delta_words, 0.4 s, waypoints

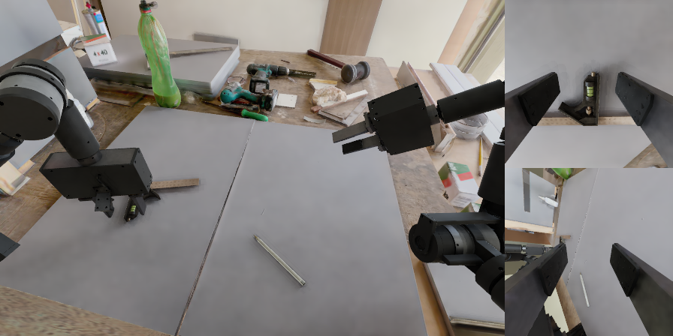R 205 360 415, -78 58 21, 62 77 18, 49. L -287 455 301, 0 100 -1, -100 0 -9, 63. Base. Head -5 45. Camera 526, 0 73 68, 100 1 0

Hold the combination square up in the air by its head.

R right 0 tipaway 0 close 1 L close 2 B508497502 E500499
